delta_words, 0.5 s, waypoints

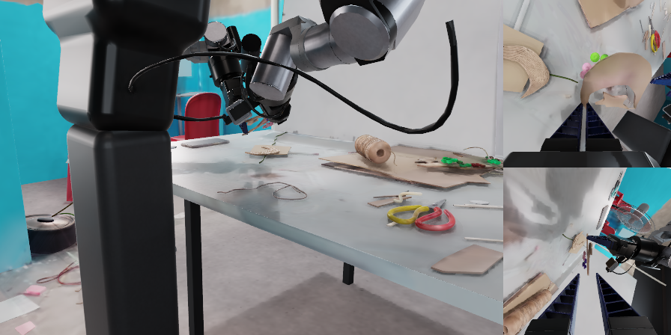R 35 89 1033, -9 42 90, -53 -79 31, 32. L -16 158 1150, 35 84 -42, 10 -48 -87, 9. Camera 248, 0 22 98, 100 0 0

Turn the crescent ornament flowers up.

R left 3 down 16 away 34 tipaway 0 close 1 L tipaway 0 close 9
